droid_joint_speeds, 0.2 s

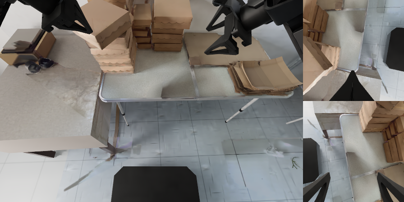R joints -49 38 34 -99 -67 45 81, 565 -142 447, 31 53 -79, 95 -16 27, 78. L joints 55 -44 -35 98 76 -46 -89, 565 197 476, 30 -43 -85, -95 -17 -25, 0. Torso joints 20. Base. Camera 218 25 692, 50 0 -86, 0 -100 0

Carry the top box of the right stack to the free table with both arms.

[0.00, 0.00, 0.00, 0.00, 0.00, 0.00, 0.00, 0.20, 0.00, 0.00, 0.00, 0.00, 0.00, 0.00, 0.00, 1.00, 0.000, 0.046, -0.013, 0.00]
